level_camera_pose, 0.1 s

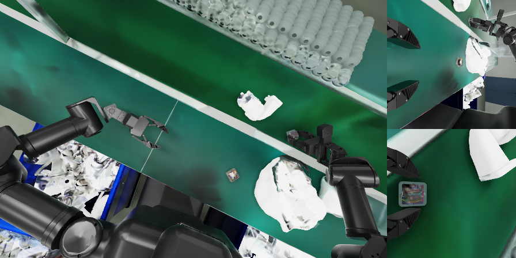R 595 860 79, -16 87 47, 95 0 32, 59. L -61 787 49, 80 41 -44, -48 1 -87, 62. Camera 880, 9 99 12, 100 -9 0
R649715270484587547595500532059 L485697262580541456452501413062

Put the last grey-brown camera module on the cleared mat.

R649715269485587547595499532018 L485697262580541456452501413060
